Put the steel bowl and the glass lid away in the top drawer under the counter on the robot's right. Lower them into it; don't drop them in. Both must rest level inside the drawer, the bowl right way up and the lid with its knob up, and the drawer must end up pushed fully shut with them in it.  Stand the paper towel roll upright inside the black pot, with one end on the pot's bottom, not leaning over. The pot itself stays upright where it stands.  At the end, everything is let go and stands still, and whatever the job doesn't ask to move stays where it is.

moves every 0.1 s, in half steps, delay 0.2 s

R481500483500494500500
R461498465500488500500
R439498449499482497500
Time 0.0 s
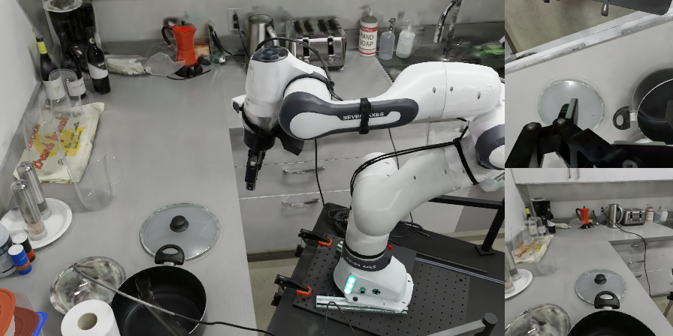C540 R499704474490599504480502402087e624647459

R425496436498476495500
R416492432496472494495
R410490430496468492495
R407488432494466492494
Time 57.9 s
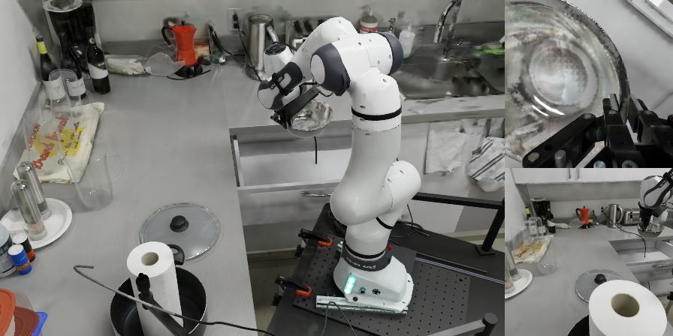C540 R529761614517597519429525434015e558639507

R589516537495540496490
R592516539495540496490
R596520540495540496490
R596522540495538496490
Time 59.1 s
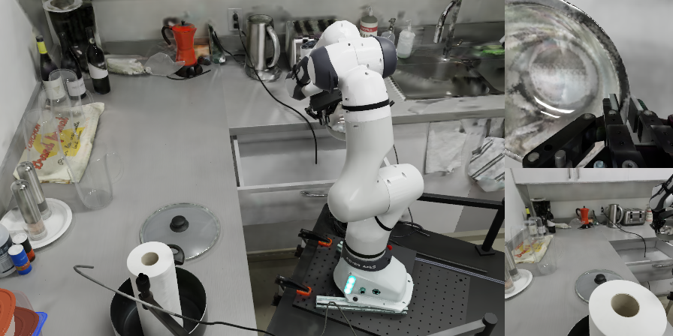C540 R566771633523597509406525477015e559650525

R537590511497518497490
R525598509497514497490
R517602506499510497490
R515602505499508497490
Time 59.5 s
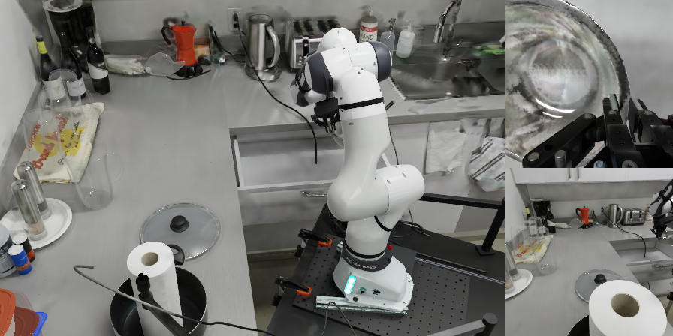C540 R572781635525597505405525484015e558656531

R515602505500506500490
R515602505500506500490
R513602505500506500490
R513602505500506500490
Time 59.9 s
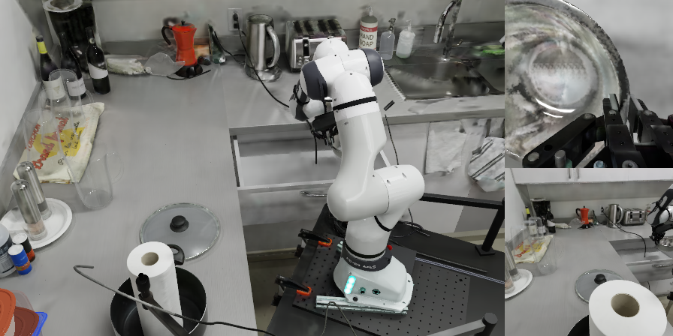C540 R572796635526597504405526485015e556664537

R513572505500506500490
R513570505500506500490
R513564505500506500490
R511556504500506500490
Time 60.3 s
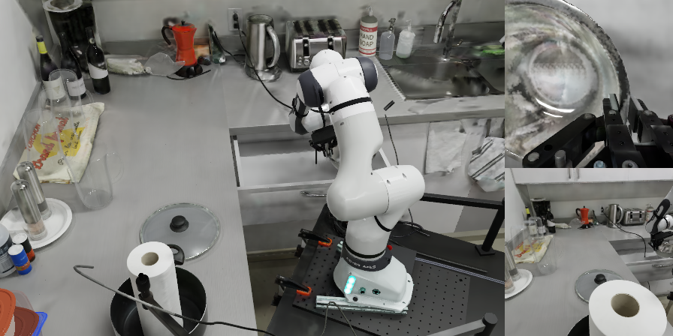C540 R573812635526597504405526485015e554674543

R511554504500506500490
R512550502500506500490
R512544502499506502490
R512540502499506502490
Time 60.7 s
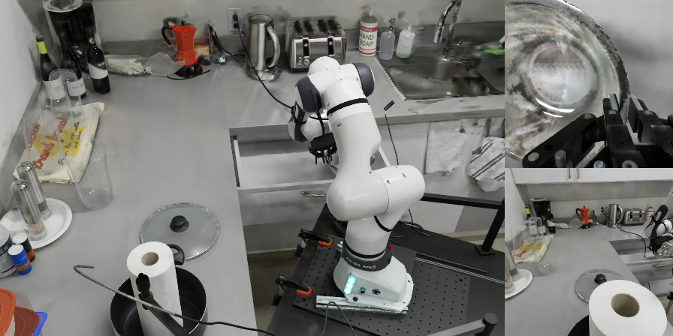C540 R573819635526596504405526485015e554679545

R512528502499506502490
R514524503500506500490
R512520502500506500490
R513522500500506500490
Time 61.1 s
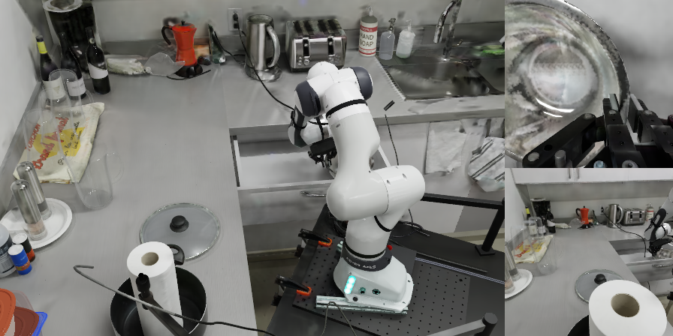C540 R573825636526597504405526485015e554684547

R511524500500506500490
R511524498499506502490
R511518500499506502490
R513512500499506502490
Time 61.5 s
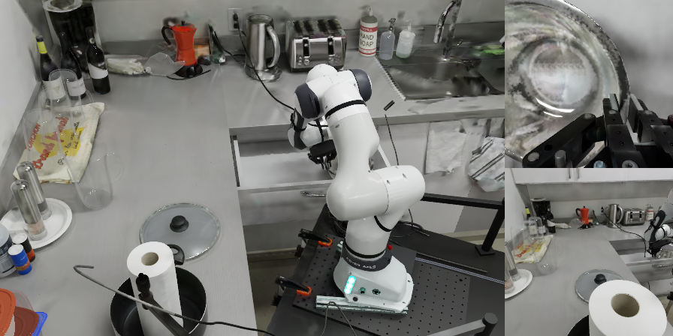C540 R573828636526596504405526485015e554686548

R513510498499506502490
R514510496499506502490
R512510496497506501490
R512510496
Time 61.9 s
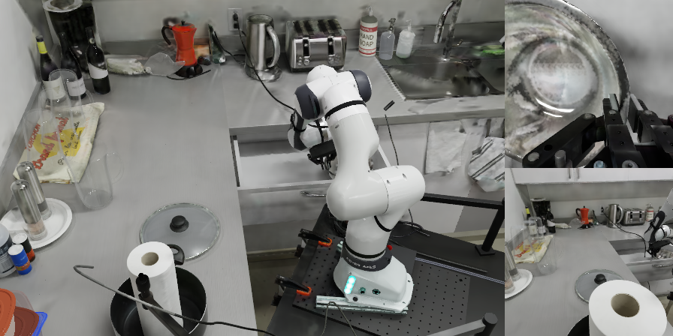C540 R573829636526597504405526486015e554687548

R513510494
R511510493
R507510492
R505510491
R503508491
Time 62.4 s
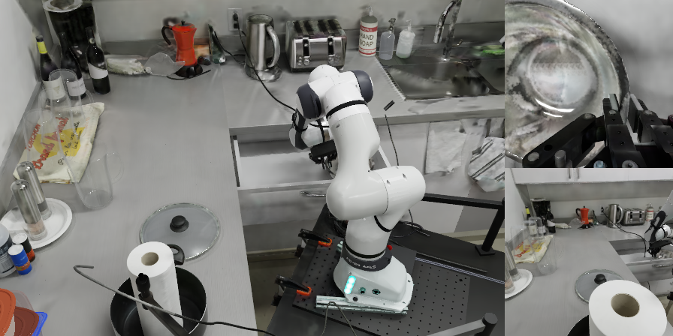C540 R574829637525597504404525488015e555687549

R503508491
R503508491497500497527
R503508491497500497527
R503508491497500497526
R502502494499500497517
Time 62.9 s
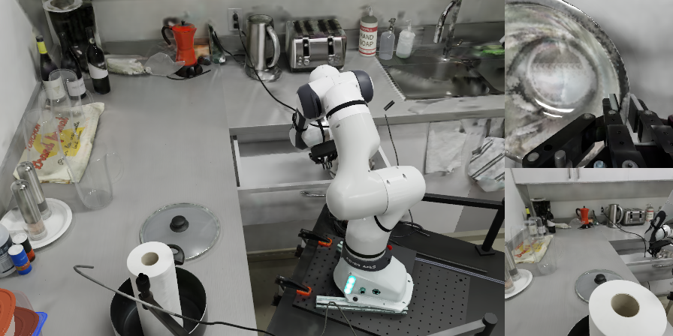C540 R574829637525597504404525488015e555687549

R500494500501500498507
R499488504
R499488504
R500488500
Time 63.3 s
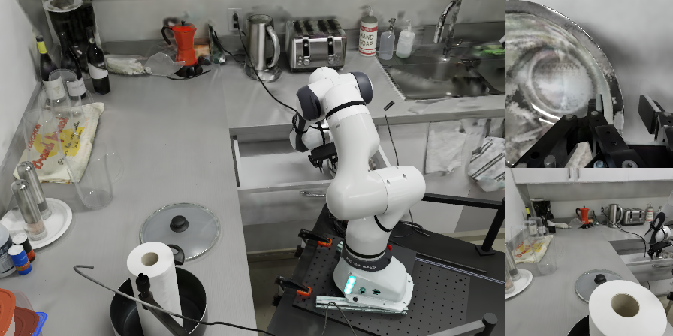C540 R574831636525597503404526488041e555688549

R501490498
R501492496
R502492494
R502494494
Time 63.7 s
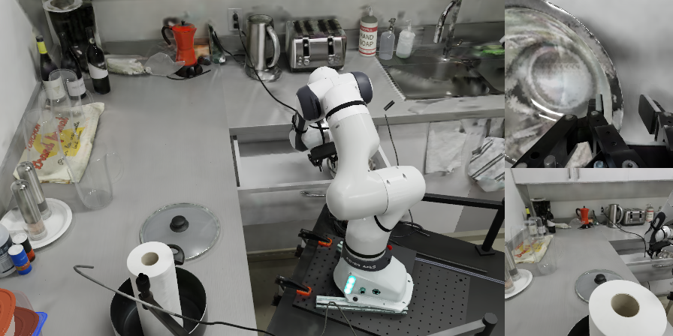C540 R574831636525597504404526488041e555688549

R494468492
R486440491
R476404490
R469376485
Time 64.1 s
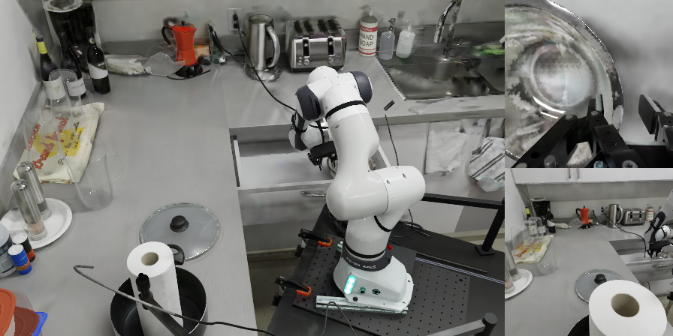C540 R574829637526596504404526488041e554686548

R467362474498496506500
R468358464497494508500
R462368444496490511500
R456378432495484513500
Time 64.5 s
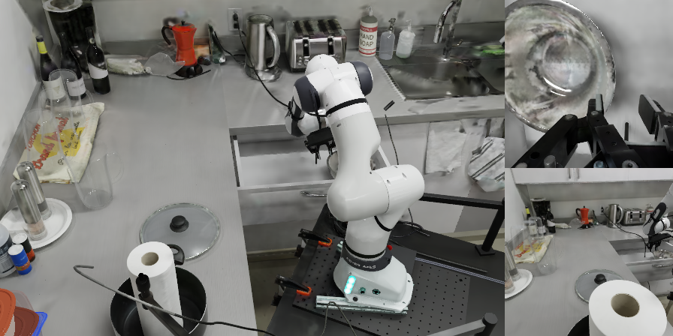C540 R570815638526596504404527488041e552678545

R449402423495482515500
R445420421495482515500
R439438419495482515506
R438446421495482515506
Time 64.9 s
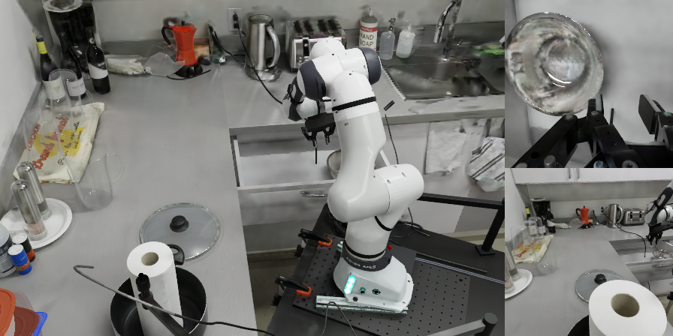C540 R563794632521598504404521484041e554661534

R436452423495480515505
R435454424495480515500
R433454426495480515500
R433456426496482518500
